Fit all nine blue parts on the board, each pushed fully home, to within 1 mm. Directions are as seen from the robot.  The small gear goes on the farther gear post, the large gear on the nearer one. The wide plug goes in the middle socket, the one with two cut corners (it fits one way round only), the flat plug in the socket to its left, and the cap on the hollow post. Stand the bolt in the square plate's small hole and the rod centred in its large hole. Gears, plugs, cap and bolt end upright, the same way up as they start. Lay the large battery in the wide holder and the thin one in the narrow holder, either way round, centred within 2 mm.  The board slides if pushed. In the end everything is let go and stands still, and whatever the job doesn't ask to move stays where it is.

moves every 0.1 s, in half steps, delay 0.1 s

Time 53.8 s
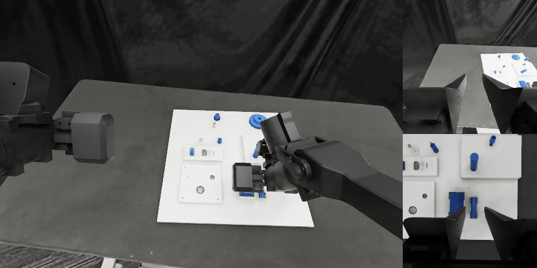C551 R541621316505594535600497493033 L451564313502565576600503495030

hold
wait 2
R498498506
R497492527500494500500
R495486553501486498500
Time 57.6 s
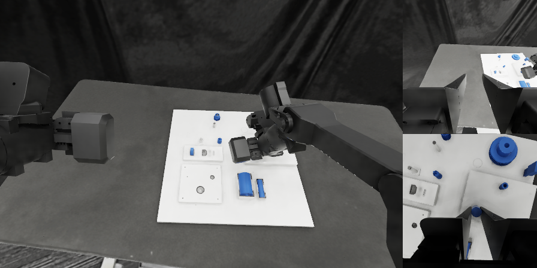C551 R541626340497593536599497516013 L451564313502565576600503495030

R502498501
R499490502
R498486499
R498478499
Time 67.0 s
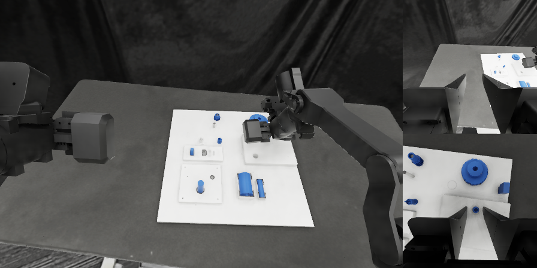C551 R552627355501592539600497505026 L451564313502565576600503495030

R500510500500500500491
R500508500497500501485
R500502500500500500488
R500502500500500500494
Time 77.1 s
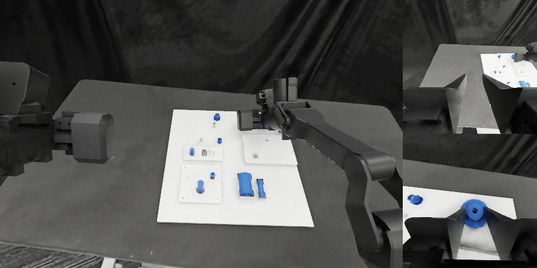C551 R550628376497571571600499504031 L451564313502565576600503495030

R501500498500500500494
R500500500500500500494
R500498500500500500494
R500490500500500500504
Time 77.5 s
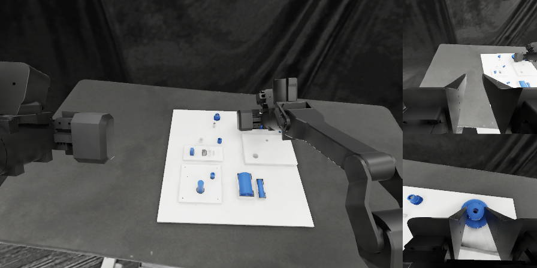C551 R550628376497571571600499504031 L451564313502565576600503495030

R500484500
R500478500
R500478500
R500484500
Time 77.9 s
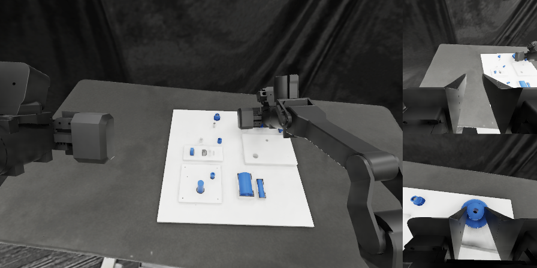C551 R550625376497571571600499504031 L451564313502565576600503495030

R500492500
hold
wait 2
R452492499500492500500
R347482485500474500500
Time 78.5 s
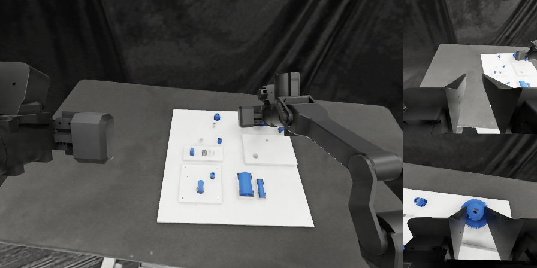C551 R544623376495571571600499508031 L451564313502565576600503495030

R261474464500458500500
R286478458500462500500
R400490477500482500500
R488498498
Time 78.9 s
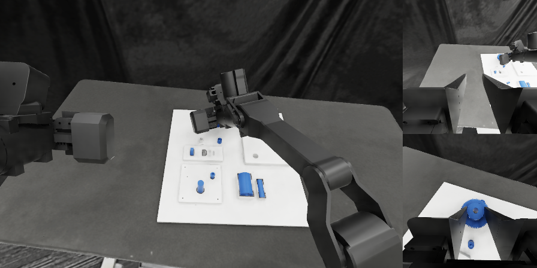C551 R511619370480571568596500528031 L451564313502565576600503495030

R511502504
R503504499
R497502497
hold
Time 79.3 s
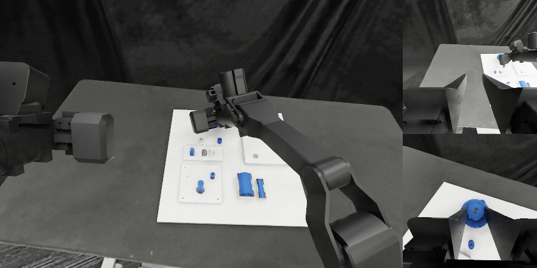C551 R512620370481571568596499528031 L451564313502565576600503495030

hold
hold
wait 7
R499504502500504500500
R500512500500508500500
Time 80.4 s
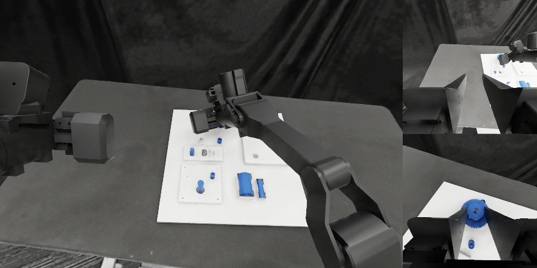C551 R512620370481571568596499527031 L451564313502565576600503495030

R498514499500508500500
R498512499499506502500
R500510500
R500512500
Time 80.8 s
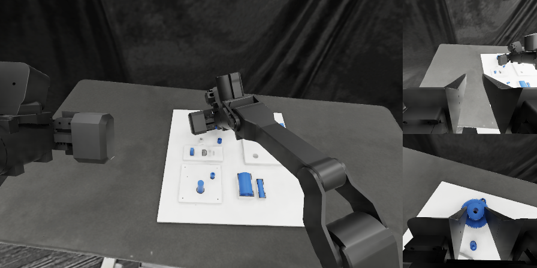C551 R511621370484570569597500523031 L451564313502565576600503495030

R500512500
R500510500
R500510500
R500512500
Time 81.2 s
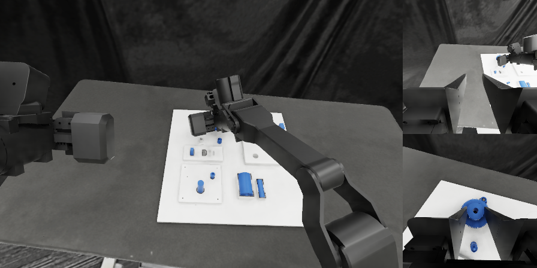C551 R512623370484570569597500523031 L451564313502565576600503495030

R500512500
R500512500
R499512497
R500510500
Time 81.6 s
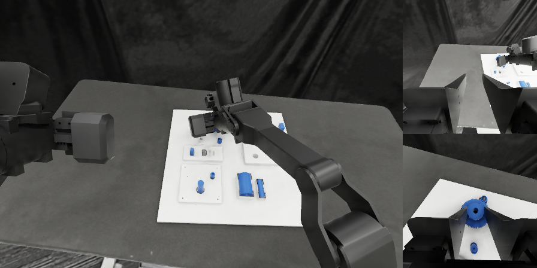C551 R512625370484570569597500523031 L451564313502565576600503495030

R500512500
R500510500
R501510498
hold
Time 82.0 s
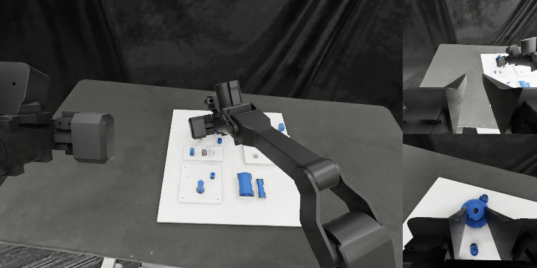C551 R512627370484571569597500523031 L451564313502565576600503495030

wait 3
R500502500
R502504501
R501506503
R501506503
R500504500
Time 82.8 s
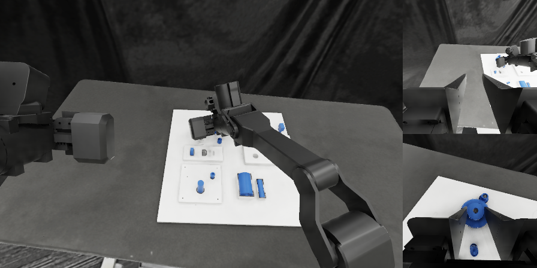C551 R512628370484571569597500523031 L451564313502565576600503495030

R500502500
R502500501500500500514
R500502500500500500511
R502500501500500500507
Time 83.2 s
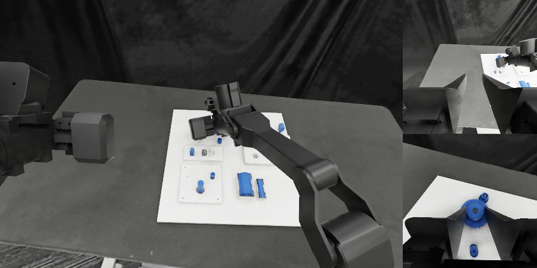C551 R512628370484571569597500523046 L451564313502565576600503495030

hold
R500490500
R498478499
R502476501
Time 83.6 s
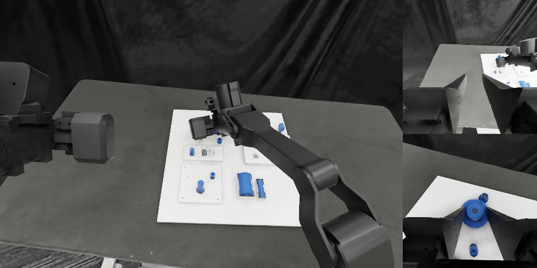C551 R512626370484571569597500523041 L451564313502565576600503495030

R500478500
R500488500
R500494500
hold
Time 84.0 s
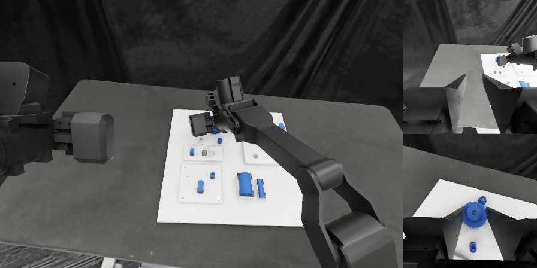C551 R512624370484571569597500523041 L451564313502565576600503495030

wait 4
R532500504496504499500
R616500512487516496500
R710500509475530494500
R758494491470536494500
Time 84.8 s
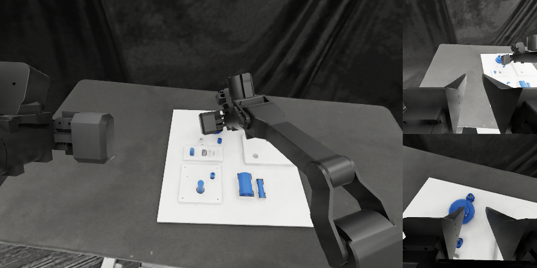C551 R533624372492577564599499513041 L451564313502565576600503495030

R737492472472534497500
R658494470481522500500
R564496486492508499500
R506498496
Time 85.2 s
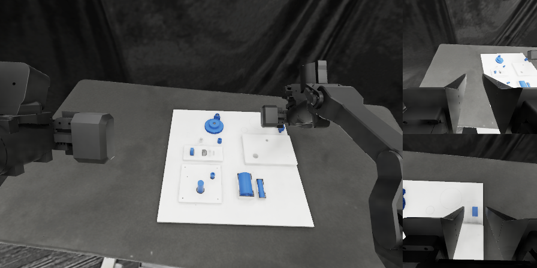C551 R568622368504585553600498495041 L451564313502565576600503495030

R494498500
hold
hold
hold
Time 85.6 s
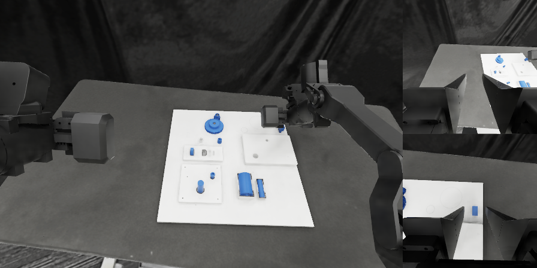C551 R567622368504585553600498496041 L451564313502565576600503495030

hold
hold
R497506501502500501488
R500516500500500500488
R500514500
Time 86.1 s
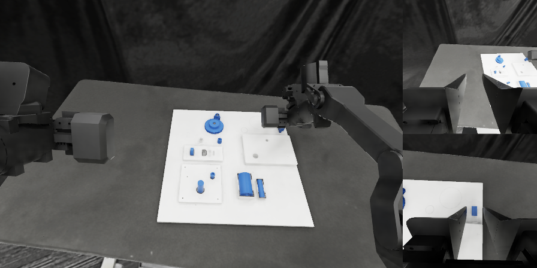C551 R567624368504585553600498496028 L451564313502565576600503495030

R501512498
R501514498
R498516499
R500514500
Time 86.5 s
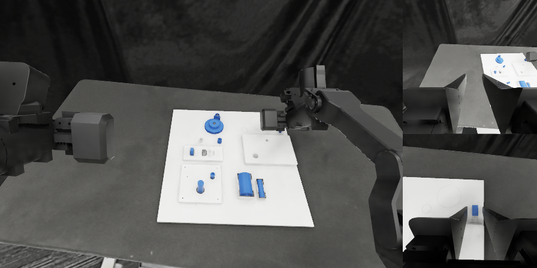C551 R567626368504585553600498496029 L451564313502565576600503495030

R500512500
R500508500
R498508499500500500492
R500508500500500500492
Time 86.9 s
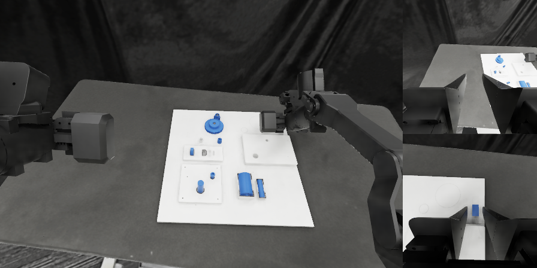C551 R567628368504585553600498496024 L451564313502565576600503495030

R498508499499500502483
R500502500499500502489
R501504498498500499494
hold
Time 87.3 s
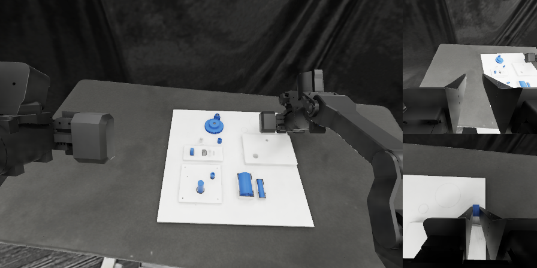C551 R566628368503585553600498497009 L451564313502565576600503495030

R500500500
R500498500
R500492500
R500488500
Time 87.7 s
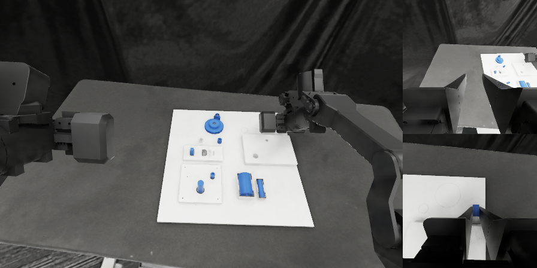C551 R566628368503585552600498497009 L451564313502565576600503495030

R500480500
R498480499
R498484499
R500494500
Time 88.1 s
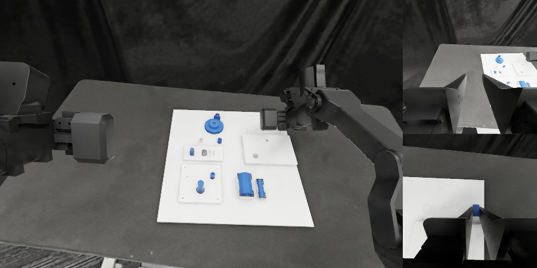C551 R566625368503585552600498497009 L451564313502565576600503495030

hold
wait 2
R482500498
R430500489497502501500
R365494474497502503500
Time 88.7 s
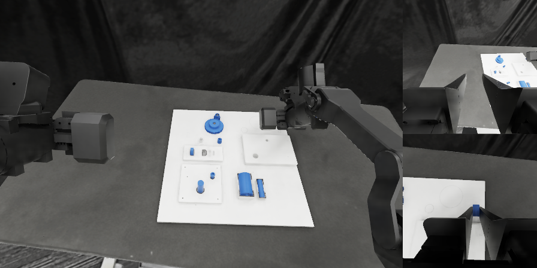C551 R558624366503586551600498496009 L451564313502565576600503495030

R313486454497504503500
R293484433
R298484416500506500500
R321484411502506501500
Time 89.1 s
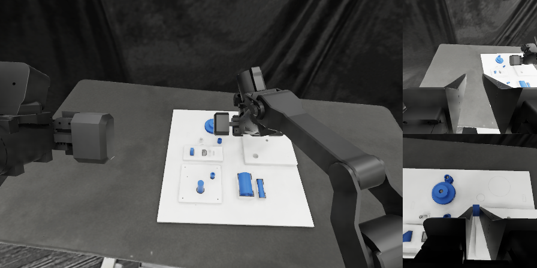C551 R518621353505586551600498494009 L451564313502565576600503495030

R362486420504504501500
R418492447
R471496480
R497496497
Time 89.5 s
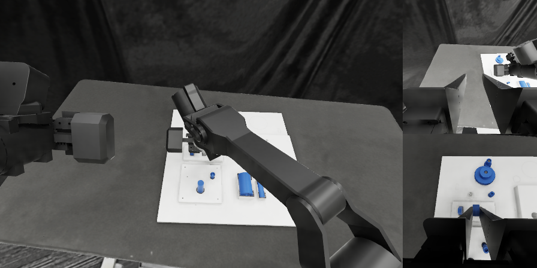C551 R503620344505585552600498493009 L451564313502565576600503495030

R504496501
hold
hold
hold
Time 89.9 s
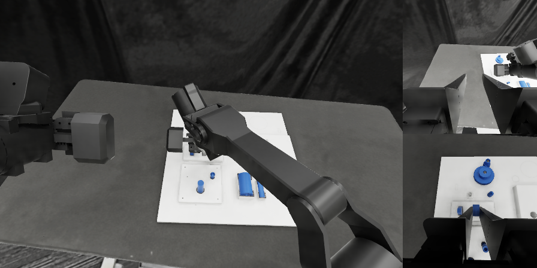C551 R504620344505585552600498492009 L451564313502565576600503495030

R500506500
R499512502
R499512502
R500512500
R498512499
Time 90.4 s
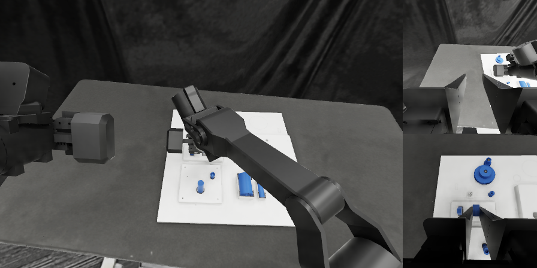C551 R503622344505585552600498492009 L451564313502565576600503495030

R499510502
R500508500
R501512498
R502510501
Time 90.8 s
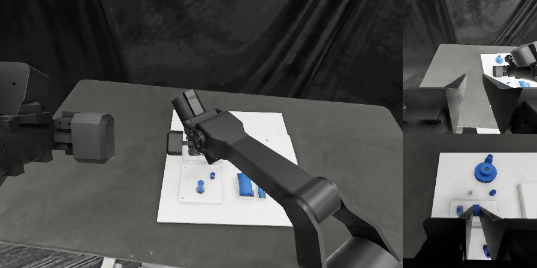C551 R503624344505585552600498492009 L451564313502565576600503495030

R501508503
R500510500
R501506503
R500506500
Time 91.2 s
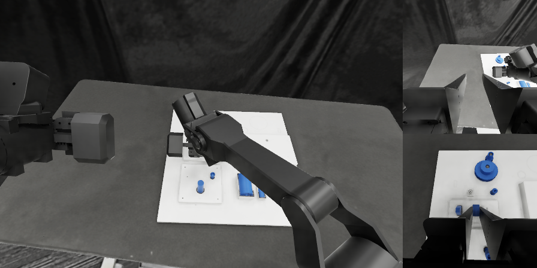C551 R503625344505585552600498492009 L451564313502565576600503495030

R502508501
R500508500
R502508501
R500508500
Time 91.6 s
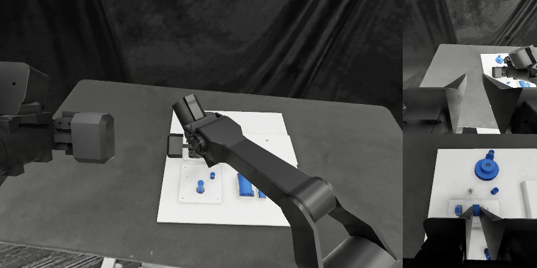C551 R503626344505585552600498492009 L451564313502565576600503495030

R502510501
R499504502
R500504500
hold
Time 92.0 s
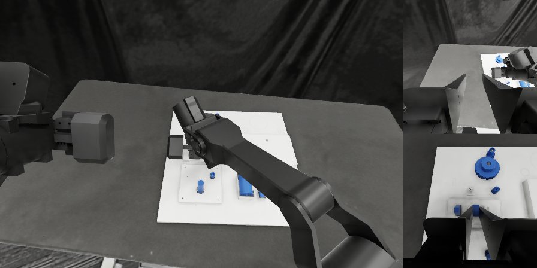C551 R503627344505585552600498492009 L451564313502565576600503495030

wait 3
R501502503
R501506503
R502508501
R502508501
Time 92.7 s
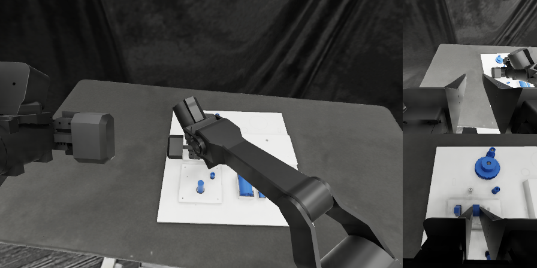C551 R503628344505585552600498492009 L451564313502565576600503495030

R502506501
hold
R500500500500500500512
R500502500500500500512
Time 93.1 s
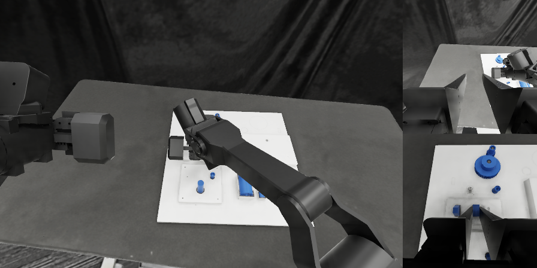C551 R504629344505585552600498492018 L451564313502565576600503495030

R500502500500500500508
hold
R500486500
R501476498
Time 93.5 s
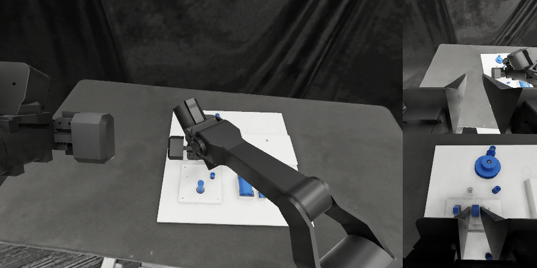C551 R504628344506585552600498492019 L451564313502565576600503495030

R501468498
R500470500502500501511
R500468500502500501511
R500480500500500500505
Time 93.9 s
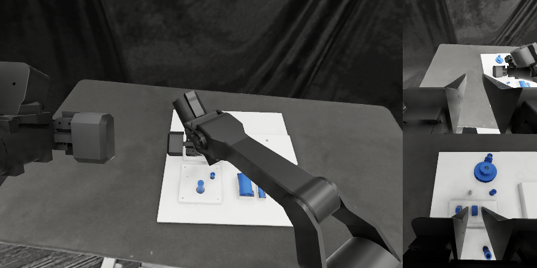C551 R504622344505585553600499492031 L451564313502565576600503495030

R500490500
hold
hold
hold
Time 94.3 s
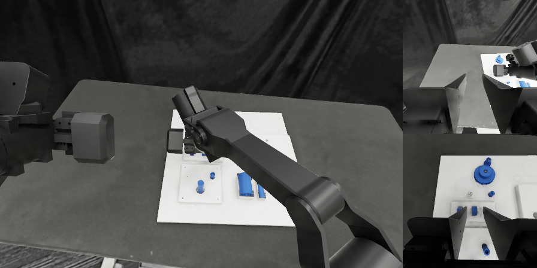C551 R504621344505585552600498492031 L451564313502565576600503495030

hold
R505502504500496500500
R517508518500484500500
R531510534502468501500
R544508546504458499500
R548506546507456498500
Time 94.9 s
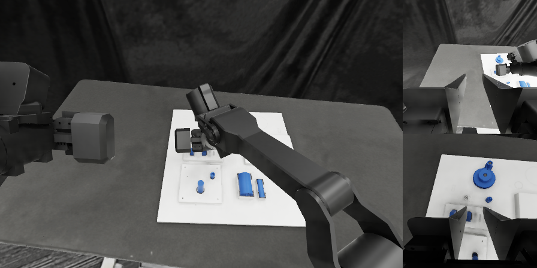C551 R510623351493584553599499514031 L451564313502565576600503495030

R540502539509462499500
R528502524507474498500
R509500509504488499500
hold
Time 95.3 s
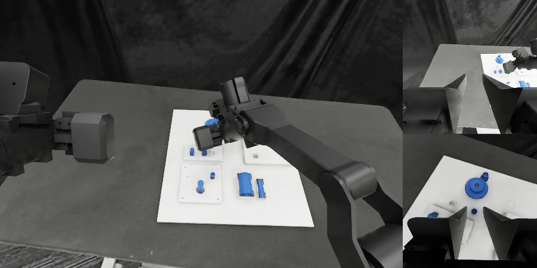C551 R516624355485582555596498529031 L451564313502565576600503495030

hold
hold
hold
R499506497
R499514497
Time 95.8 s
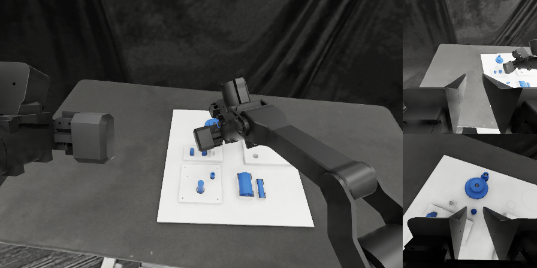C551 R516624355485582555596498529031 L451564313502565576600503495030

R500516500
R499512502
R497512501
R500514500
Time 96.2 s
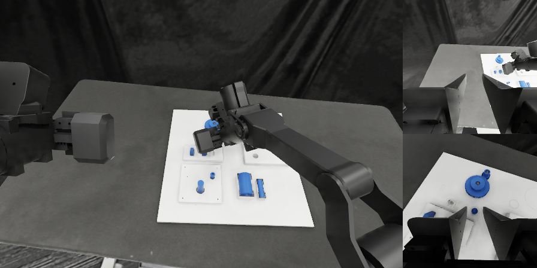C551 R515627355485582555596498529031 L451564313502565576600503495030

R498510499
R500512500
R502508501
R500510500
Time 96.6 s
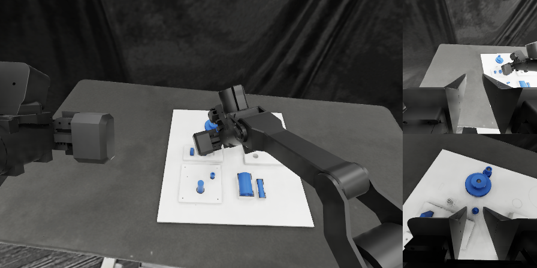C551 R515629355485582555596498529031 L451564313502565576600503495030

R499508502500500500491
R500508500500500500491
R502504501500502500484
R500502500500502500488
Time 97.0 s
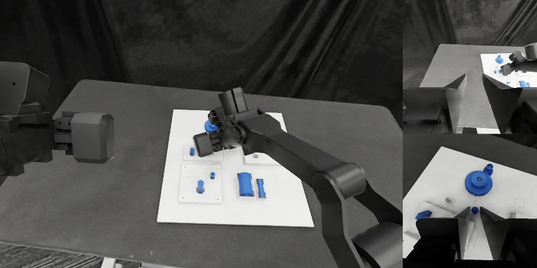C551 R515630355485582555596498529011 L451564313502565576600503495030

R500500500500500500494
hold
R499498502
R499496502
R499490502
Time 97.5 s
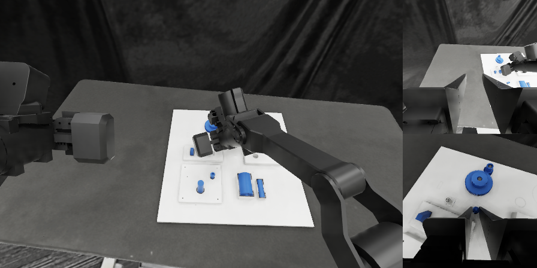C551 R515630355485582555596498529010 L451564313502565576600503495030

R502486501
R500488500
R500490500
R500492500
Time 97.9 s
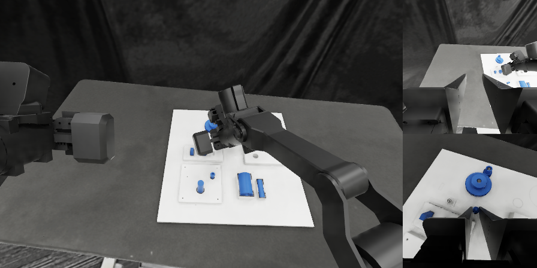C551 R515628355485582555596498529010 L451564313502565576600503495030

R499494502
hold
hold
hold
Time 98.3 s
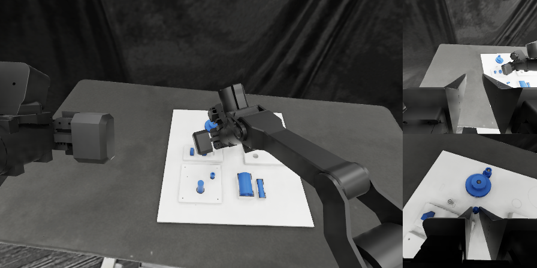C551 R515627355485582555596498529010 L451564313502565576600503495030

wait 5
R481494500500496500500
R442482502500490500500
R412470498500484500500
R418474492500486500500
R463488496500494500500
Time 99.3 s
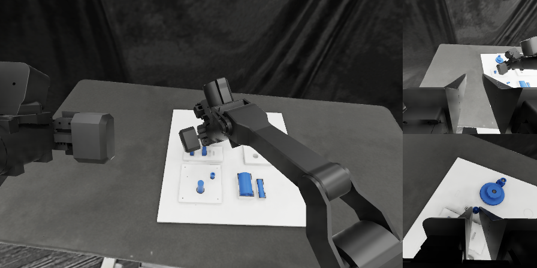C551 R501623354480582554593498537010 L451564313502565576600503495030

R494500500
R503504499
hold
hold
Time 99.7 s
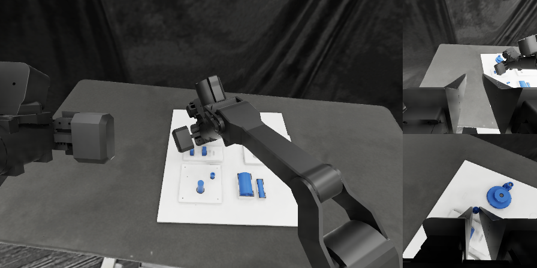C551 R501623354480582553593498537010 L451564313502565576600503495030

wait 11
R500506500
R500508500
R500510500
R500510500
